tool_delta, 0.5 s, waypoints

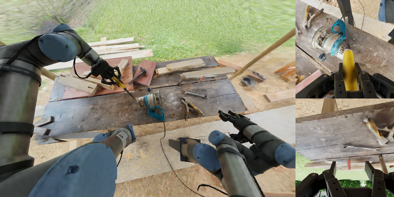R 504 595 150, 4 68 73, -100 -1 6, 60. L -207 438 308, 46 86 -21, -74 24 -63, 26. Camera 764, -5 91 41, 100 6 0

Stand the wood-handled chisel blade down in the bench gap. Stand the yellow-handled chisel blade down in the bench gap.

R526465475504500504499 L561359562508465530474
